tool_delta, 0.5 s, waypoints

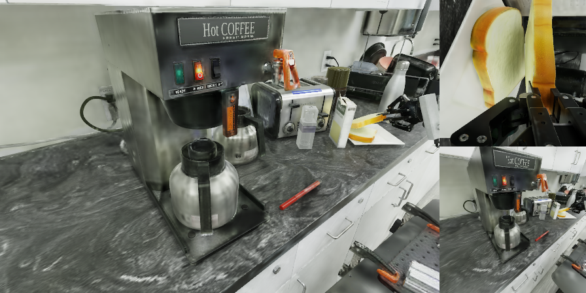R 597 331 805, -54 47 70, -29 -88 37, 15. Camera 428, -1 48 88, 100 2 0

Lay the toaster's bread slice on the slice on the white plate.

R497499501500500500486
